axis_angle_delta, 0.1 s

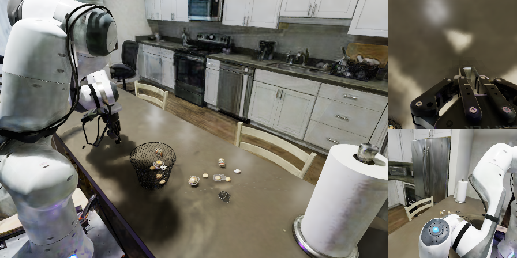R 369 394 27, 11 -8 -99, 65 76 1, 15. Camera -11 -507 590, 63 62 -47, 72 -70 4

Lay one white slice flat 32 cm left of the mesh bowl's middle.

position: -0.3 0.5 -0.6; rotation: -0.52 0.40 0.75 0.2; gripper: 0.6
